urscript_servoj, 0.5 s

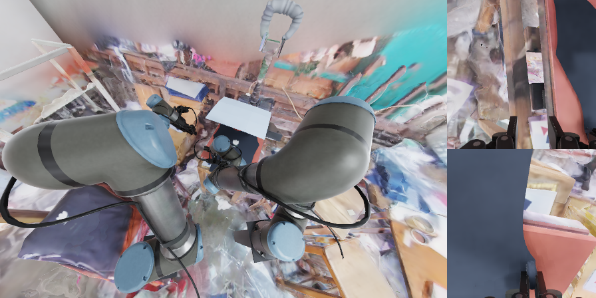R joints -46 -110 -131 -5 77 234, 514 -22 23, 42 13 -90, 17 96 22, 9. L joints -79 -116 -99 -58 60 39, 634 98 86, 6 -52 -85, -47 -77 43, 34. Camera 53 5 747, 55 -12 -83, -12 -99 7
servoj([-0.8088, -1.9136, -2.2919, -0.0914, 1.3454, 4.0831]) # right
rq_move(230) # right
servoj([-1.3857, -2.0306, -1.7255, -1.0191, 1.0513, 0.6808]) # left
rq_move(157) # left

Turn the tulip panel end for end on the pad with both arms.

rq_move(255) # right
servoj([-1.5681, -2.3622, -1.1757, -1.5937, 1.1950, 0.2639]) # left
rq_move(156) # left
